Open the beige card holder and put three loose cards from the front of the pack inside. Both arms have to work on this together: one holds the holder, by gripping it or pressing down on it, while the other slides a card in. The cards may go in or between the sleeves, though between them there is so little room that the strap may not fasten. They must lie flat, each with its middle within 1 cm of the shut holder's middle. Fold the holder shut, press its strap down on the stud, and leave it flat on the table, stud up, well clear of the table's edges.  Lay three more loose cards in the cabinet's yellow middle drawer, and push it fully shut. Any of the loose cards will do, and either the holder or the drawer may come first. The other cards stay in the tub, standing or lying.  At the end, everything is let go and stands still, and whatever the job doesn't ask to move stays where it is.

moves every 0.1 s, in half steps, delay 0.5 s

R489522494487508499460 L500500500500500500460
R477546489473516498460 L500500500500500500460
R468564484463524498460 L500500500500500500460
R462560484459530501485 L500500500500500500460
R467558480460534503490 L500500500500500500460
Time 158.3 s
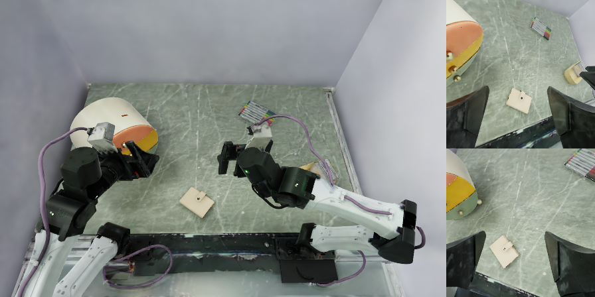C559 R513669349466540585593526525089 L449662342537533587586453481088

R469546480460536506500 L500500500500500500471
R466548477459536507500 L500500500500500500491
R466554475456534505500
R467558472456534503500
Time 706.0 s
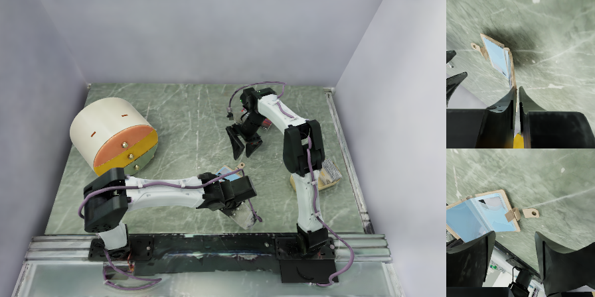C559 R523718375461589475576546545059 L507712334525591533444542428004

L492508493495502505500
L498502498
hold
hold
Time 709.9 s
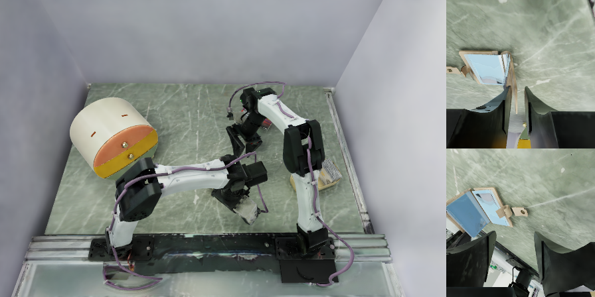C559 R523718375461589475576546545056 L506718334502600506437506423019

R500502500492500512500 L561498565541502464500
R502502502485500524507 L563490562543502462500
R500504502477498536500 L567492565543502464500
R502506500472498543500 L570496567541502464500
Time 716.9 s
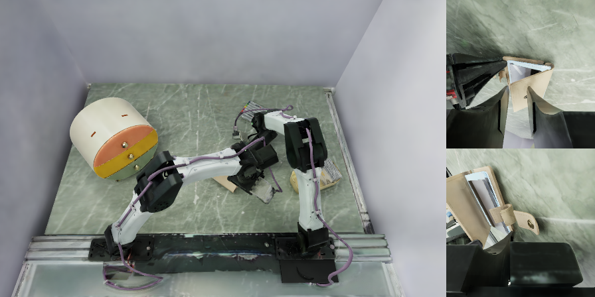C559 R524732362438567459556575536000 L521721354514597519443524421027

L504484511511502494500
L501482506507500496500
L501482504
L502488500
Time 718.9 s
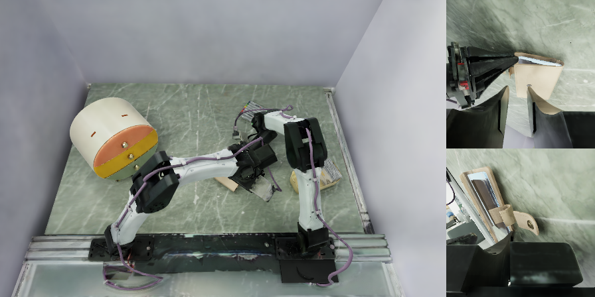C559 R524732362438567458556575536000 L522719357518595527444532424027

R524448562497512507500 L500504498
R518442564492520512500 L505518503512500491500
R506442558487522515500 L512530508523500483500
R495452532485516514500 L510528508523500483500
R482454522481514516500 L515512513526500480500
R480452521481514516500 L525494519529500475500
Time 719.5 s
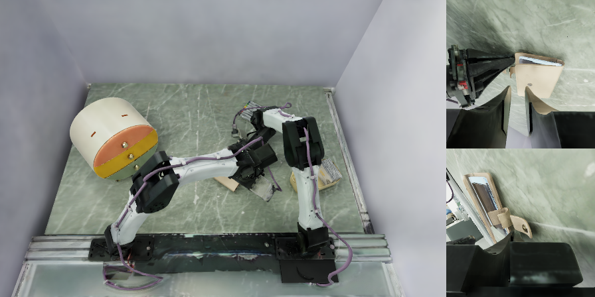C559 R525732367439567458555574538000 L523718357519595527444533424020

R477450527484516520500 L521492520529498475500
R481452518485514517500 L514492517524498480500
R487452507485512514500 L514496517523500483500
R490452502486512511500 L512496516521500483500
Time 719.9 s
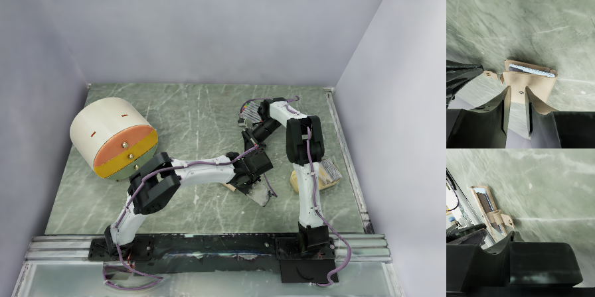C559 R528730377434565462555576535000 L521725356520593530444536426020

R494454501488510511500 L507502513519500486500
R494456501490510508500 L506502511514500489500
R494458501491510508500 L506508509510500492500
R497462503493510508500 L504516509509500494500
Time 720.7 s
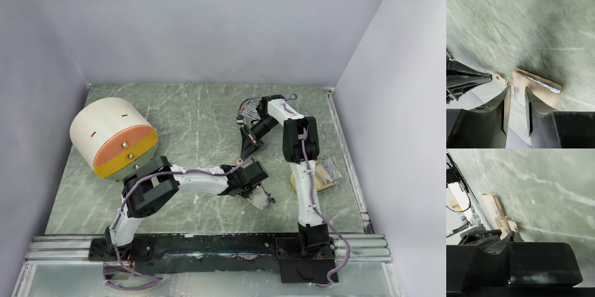C559 R525728380429559461551581529000 L524727357532584544450555433020

R498492502 L492522502
R498494502 L490522502
R498496502 L490522502
R498496502 L490522500
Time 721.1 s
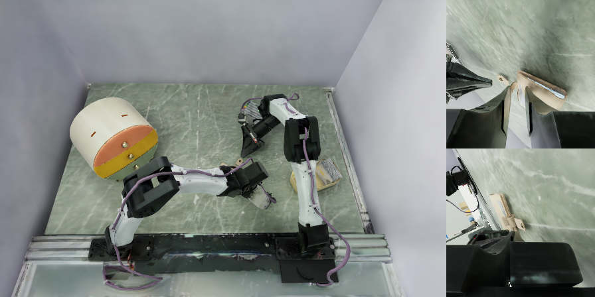C559 R524726380426556461550583524000 L526726358535581547452558434020

R498496502 L490522500
R500496502 L488520501
L487520499495500503500
L487520499495500503500
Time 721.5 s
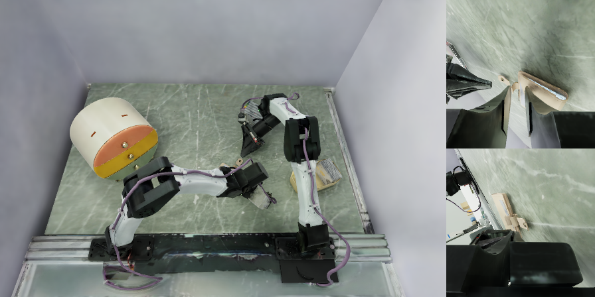C559 R524725380426555461550583523000 L526726358535580548453560435020

L487520499495500503500
R500504502 L487520499495500505500
R500504502 L487520499495500505500
R500510500500496500540 L487522499493500506500
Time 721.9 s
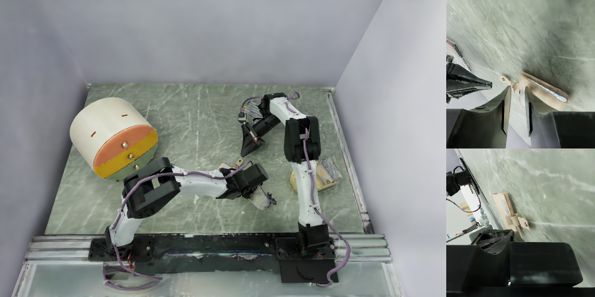C559 R524724380426555462550583524000 L526726358536579550453561437020

R498518498500494500540 L487524497493500506500
R497524497498492502538 L487526497493500506500
R498528492494492501509 L487526497493500506500
R499538486492492500505 L487526497493500506500
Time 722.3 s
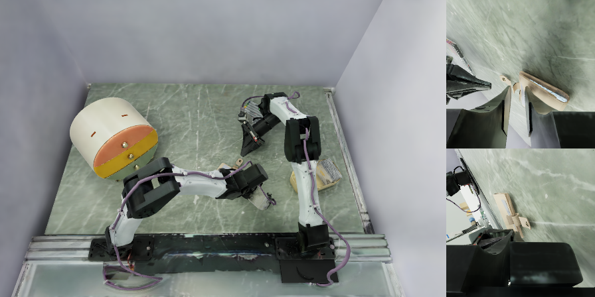C559 R524724380426556462550583524000 L526726358536579550453562437020

R498548482487494499500 L487526497493500506500
R500546480487494499500 L487526497493500506500
R498544480487494499500 L487526497493500506500
R498540482487494499500 L487526497493500506500
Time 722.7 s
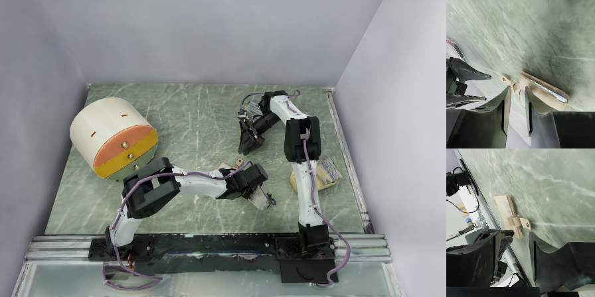C559 R524722382426556464549583528043 L526726358536579550452562437020

R498538482487496499500 L487526497493500506500
R498536482489496498500 L487526497493500506500
R498534482489496498500 L487526497493500506500
R499530484489496498500 L487526497493498506500
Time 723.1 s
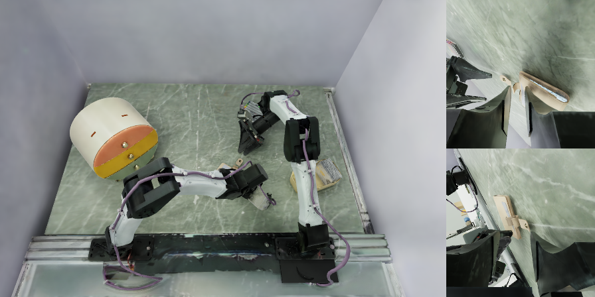C559 R524723383426556463548583529045 L526726358536579550452562437020

R501524485491498498500 L487526497493498506500
R502512489494498499500 L487526497493498506500
R503506497 L487526497493500506500
R503506497 L487526497493500506500
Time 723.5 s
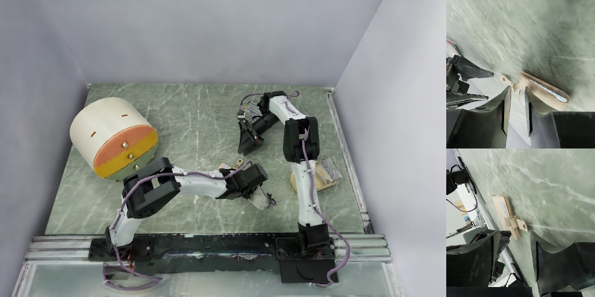C559 R524724382426556462548583529045 L526726358536579550452562437020

R503506497 L487526497493500506500
R503506497 L487526497493500506500
R502506498 L487526497493500506500
R502506498 L487526497493500506500
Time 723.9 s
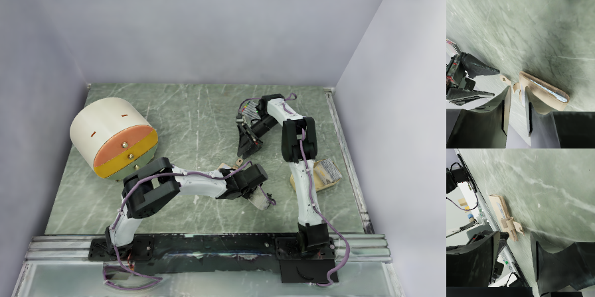C559 R523727381427554459547584526045 L526726358536579550452562437020

R502506500 L487526497493498506500
R502506500 L487526497493498506500
R502506500 L487526497493498506500
R502506500 L487526497493500506500
R502506502 L487526497493500506500
R497504495 L487526497493500506500
R493504487 L487526497493500506500
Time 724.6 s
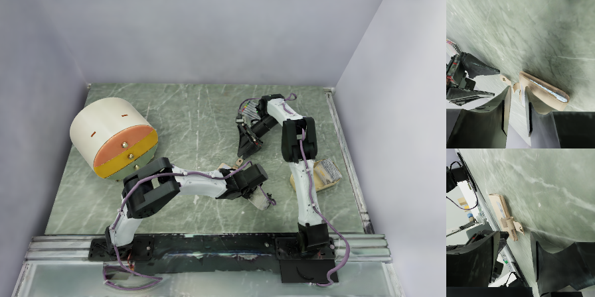C559 R524727380427554459547584526045 L526726358536579550452562437020

R488504484 L487526497493500506500
R487502488510498498500 L487526497493498506500
R487500499516496497500 L487526497493498506500
R486500501520496496500 L487526497493500506500
R486500503520496498500 L487526497493500506500
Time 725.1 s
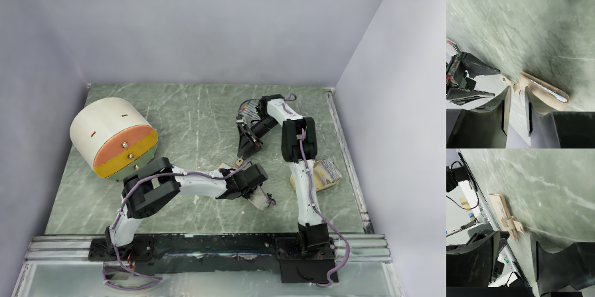C559 R523727379426552458547585523045 L526726358536579550452562437020

R486500503520496498500 L487526497493500506500
R488500509520496498500 L487526497493500506500
R491500514520496498500 L487526497493500506500
R493500516520496500500 L487526497493498506500
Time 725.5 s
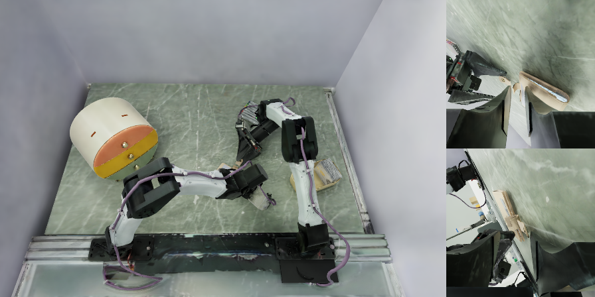C559 R522727375425549455547587517045 L526726358536579550452562437020

R493498516520496500500 L487526497493498506500
R493498516520496500500 L487526497493498506500
R493498516520496500500 L487526497493500506500
R494498518518496500500 L487526497493500506500
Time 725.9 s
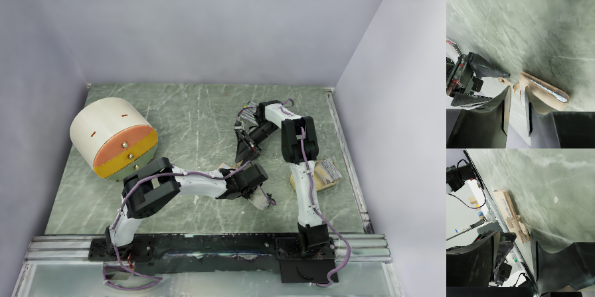C559 R521727373426550455548586517045 L526726358536579550452562437020

R494500518518496500500 L487526497493500506500
R496500517515498501500 L487526497493500506500
R498500517513500501500 L487526497493500506500
R498500517511500502500 L487526497493498506500
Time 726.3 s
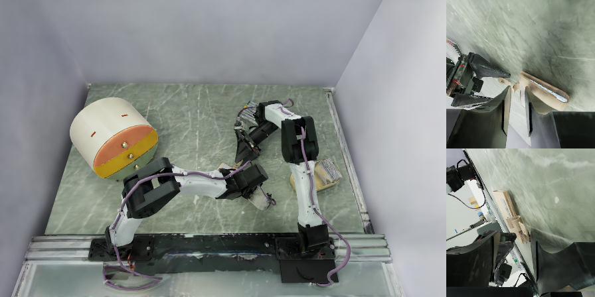C559 R521727373426550455548586517045 L526726358536579550452562437020

R499500516511500502500 L487526497493498504500
R499500515509500502500 L487526497493500506500
R499498515509500504500 L487526497493500506500
R499498515509500502500 L487526497493500506500
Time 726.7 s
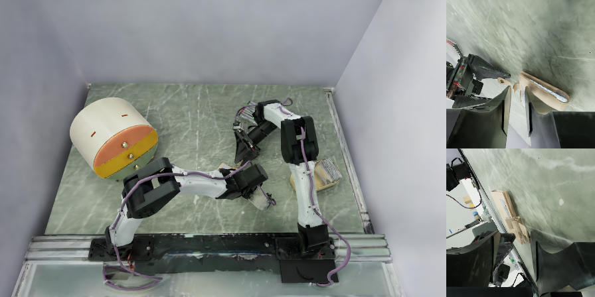C559 R521727372428553455549585521045 L526726358536579550452562437020

R499500513507500503500 L487526497493500506500
R500500510507500503500 L487526497493498506500
R500500508 L487526497493498506500
R501500506 L487526497493500506500
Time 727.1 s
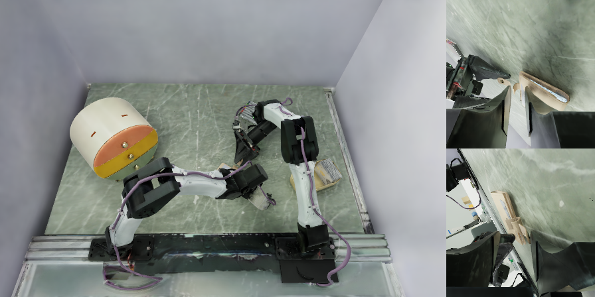C559 R520727373428553456549584522045 L526726359536579550452562437020

R501500504 L487526497493500506500
L487526497493500506500
L487526497493500506500
L487526497493498506500
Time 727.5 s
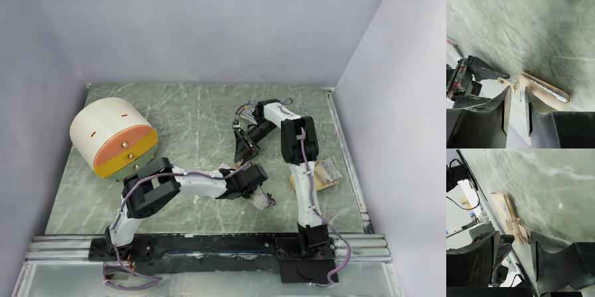C559 R520727374427554457548584524045 L526726359536579550452562437020

L487526497493498506500
L487526497493500506500
L487526497493500506500
L487526497493500506500
L487526497493500506500
L487526497493498506500
R502490500502500498500 L487526497493498506500
R499478496503500495500 L487526497493498506500
R498470492506500489500 L487526497493500506500
R494460483505500485500 L487526497493500506500
R491454467500500480500 L487526497493500506500
R488448454493500477500 L487526497493500506500
R485446442489502476500 L487526497493498506500
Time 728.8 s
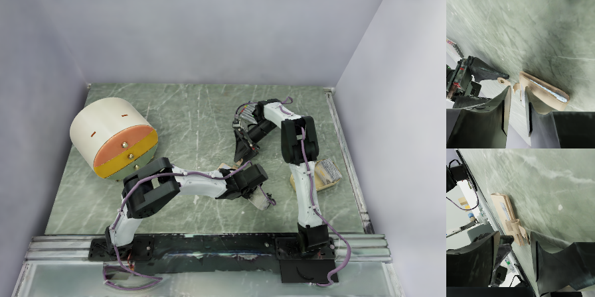C559 R520727375427555458548584526045 L526726359536579550452562438020

R486448434486504474500 L487526495493498506500
R484454426482506475500 L487526497493500506500
R484460426482506475500 L487526497493500506500
R486470425484506475500 L487526497493500506500
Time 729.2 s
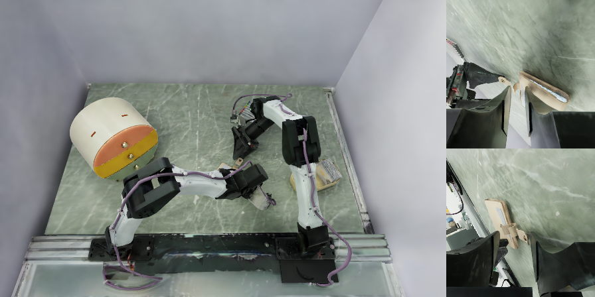C559 R519727378432565466552575541045 L526726359536579550452562438020

R488476427486508472500 L487526497493500506500
R490482426488508472500 L487526497493500506500
R491484428489508470500 L487526497493498506500
R495488429488508472500 L487526495493498506500
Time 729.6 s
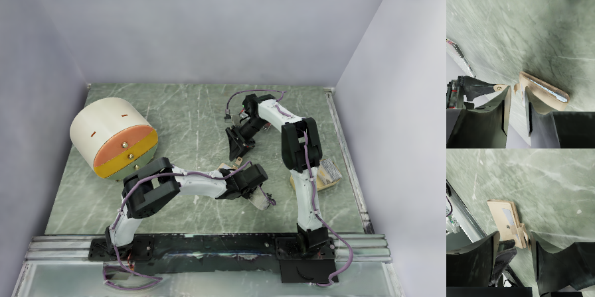C559 R516723375441574470558566548045 L526726359536579550452562438020

R497492431486508472500 L487526495493500506500
R502496434484508475500 L487526495493500506500
R510492441482510481500 L487524495493500506500
R509496437482508481500 L487524497493500506500
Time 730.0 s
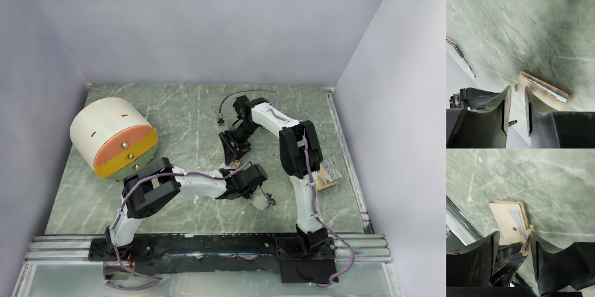C559 R512723370450582474564556553045 L526726359536578550452562438020

R508498435481508479500 L487524495493500506500
R508502431483506477500 L487524495493500506500
R507504429482506475500 L487524495493500506500
R507502429477506480500 L487524495493500506500
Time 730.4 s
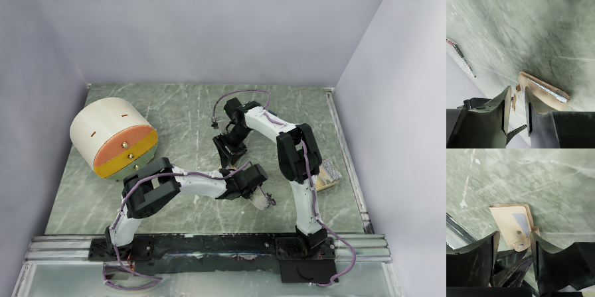C559 R510724368458589480569545557045 L526727359536578550452562438020

R510502430474506485500 L487524495493500506500
R514500432471508488500 L487524497493500506500
R522498440471508490500 L487524495493500506500
R525496444471510490500 L487524495493500506500
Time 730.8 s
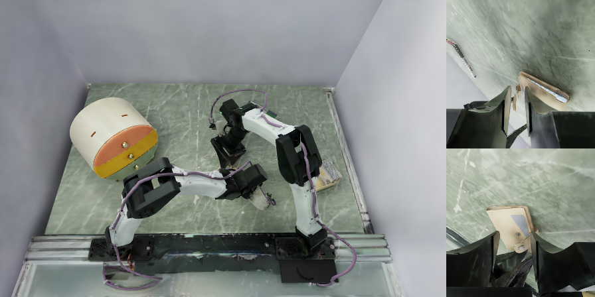C559 R509725368464592486572537559045 L526727359536578550452562438020

R527496443471508490500 L487524495493500506500
R525496444471508490500 L487524495493500506500
R525494447473506489500 L487524495493500506500
R525494447475504489500 L487524495493500506500
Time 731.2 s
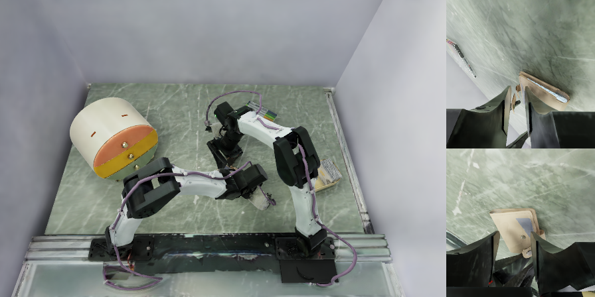C559 R507725366467593488572534561046 L526727359536578550452562438020

R525494447475502489500 L487524495493500506500
R526492449475502489500 L487524495493500506500
R526494449475502489500 L487524495493500506500
R526494451477502489500 L487524495493500506500
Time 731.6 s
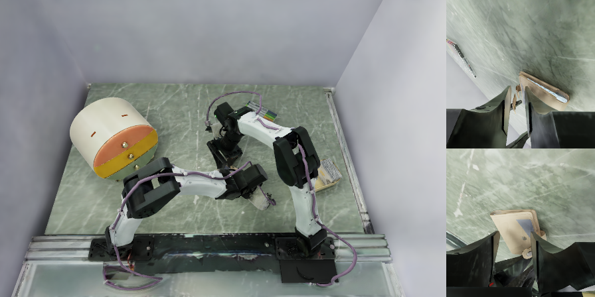C559 R507726366466593488573534559046 L526727359536578550452562438020

R526494451477500489500 L487524495493500506500
R529494455479500486500 L487526495493500506500
R528496459483500485500 L485524495493498506500
R528496459483500485500 L485524495493498506500
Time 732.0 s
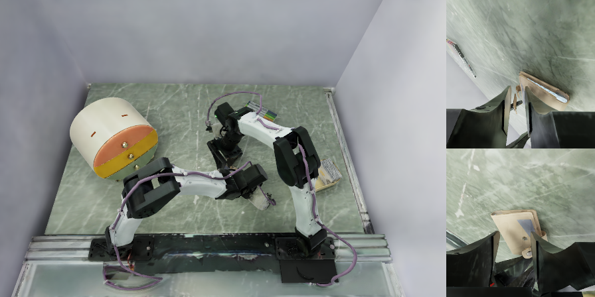C559 R507726366465593487573535558046 L526727359536578550452562438020

R528496459483500485500 L485524495493498506500
R528496459483500485500 L485524495493498508500
R528496459483500485500 L485524495493498506500
R528496459483500485500 L485524495493498506500
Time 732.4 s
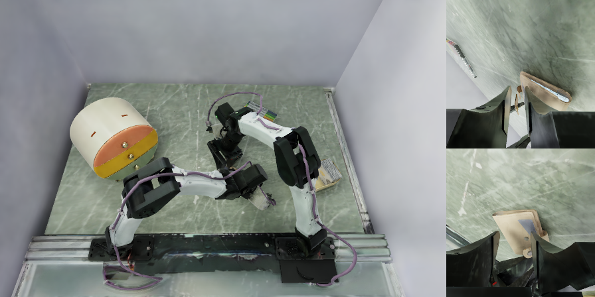C559 R506726365464592486574537557046 L526727359537578550453562438019

R528496459483500485500 L485524495493498506500
R528496459483500485500 L485524495493498508500
R528496459483500485500 L485524495493498506500
R528496459483500485500 L485524495493498508500
R500500500500500500500 L485524495493498506500
L485524495493498506500
L485524495493498506500
L485524495493498508500
L485524495493498508500
R504478501500498498492 L485524495493498508500
R505454503500498498492 L485524495493498506500
R515442505504498491484 L485524495493498508500
R524434509508496482484 L485524495493498508500
R535452513514492472484 L485524495491498508500
R538468523521490467484 L483526496491498508500
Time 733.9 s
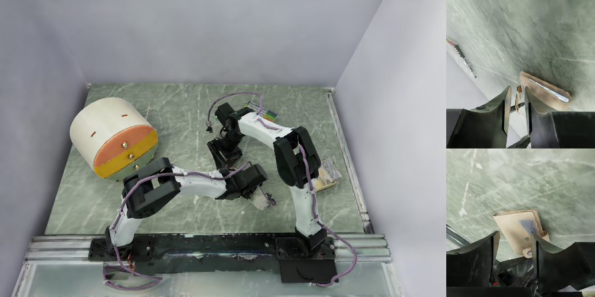C559 R506726365464592486574538556045 L526727359537578550453563438019

R527484539533488470486 L483524496491498508500
R509488553535488482488 L483524496491498508500
R501492563538488488491 L483524496491498508500
R498492568539488490494 L482524494491498508500
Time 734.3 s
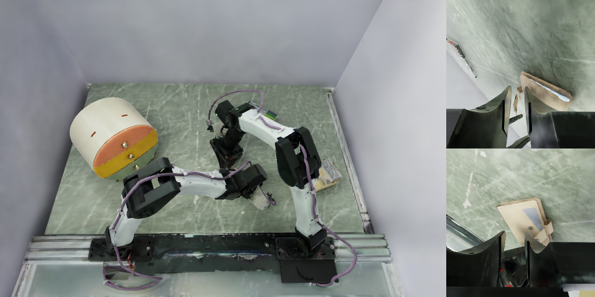C559 R509720362469593481576537554025 L527727359538578550453563438019

R500494567538488488500 L482524494491498508500
R504494565538486486500 L483524496491498508500
R507496562537486484500 L483524496491498508500
R503496561534488487500 L482524494491498508500
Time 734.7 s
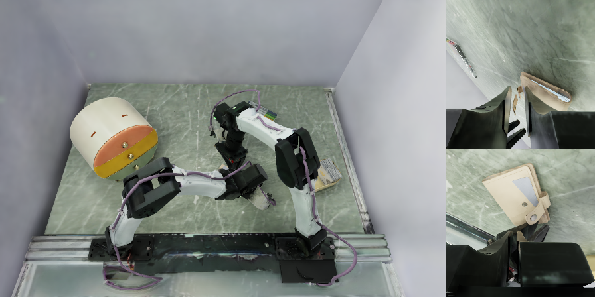C559 R515719358485596478579525556003 L527727359538578550453563438019

R502496559531490491500 L483524496491498508500
R500494559527492494500 L483524496491498508500
R500494557526492496500 L482524494491498508500
R500494557526492496500 L482524494491498508500
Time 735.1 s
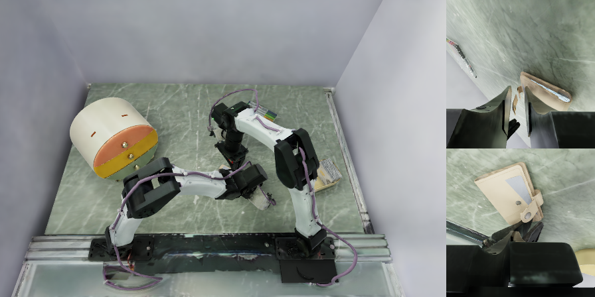C559 R517719359491598482579518559000 L527727359538578550453563438019

R498496556526492496500 L482524494491498508500
R496498550524494499500 L483524496491498508500
R493502542518494500500 L483524496491498508500
R491506533513496503500 L483524496491498508500
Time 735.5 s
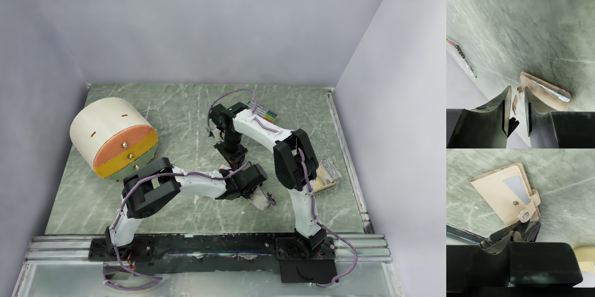C559 R517719359495599484578514561000 L527727359538578550453563438019

R487506523509498504500 L483524496491498508500
R488508513505500505500 L483524496491498508500
R491508506 L482524494491498508500
R496508501 L482524494491498508500
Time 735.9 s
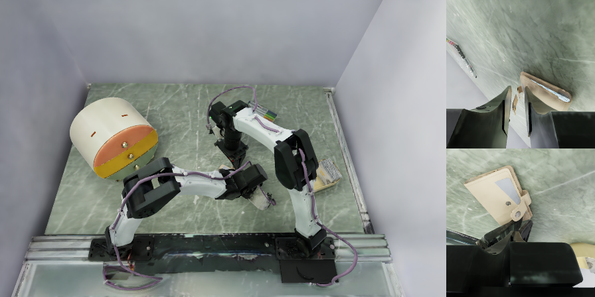C559 R519718362499599490577507563000 L527727359538578550453563438019

R499508496 L483524496491498508500
R499506494 L483524496491498508500
R501504494 L483524496491498508500
R501502494 L483524496491498508500
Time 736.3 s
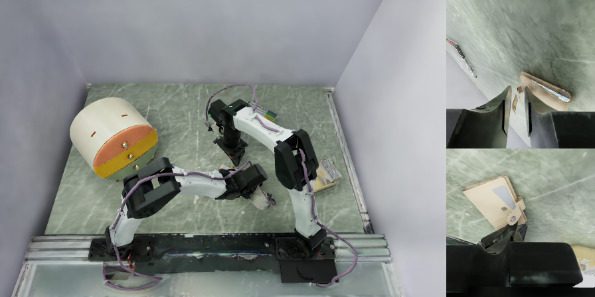C559 R518717366498600496576505565000 L527727359538578550453563438019

R501502494 L482524494491498508500
R501502494 L482524494491498508500
R503502495 L483524496491498508500
R503502495 L483524496491498508500
